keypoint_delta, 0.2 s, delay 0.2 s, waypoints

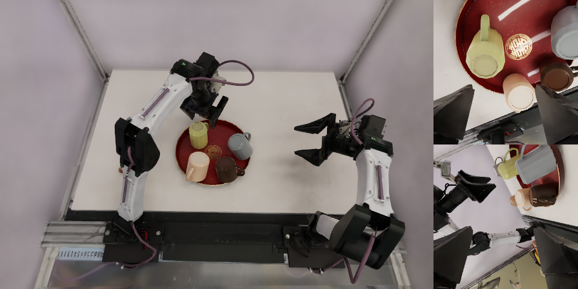R 262 706 428, -70 44 56, 17 87 -47, 86. L -48 761 547, 19 96 18, 87 -8 -49, 86. Camera 939, 0 86 50, 100 0 0

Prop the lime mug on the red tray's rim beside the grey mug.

R500500500499498502501505497 L491526508485511512461498482
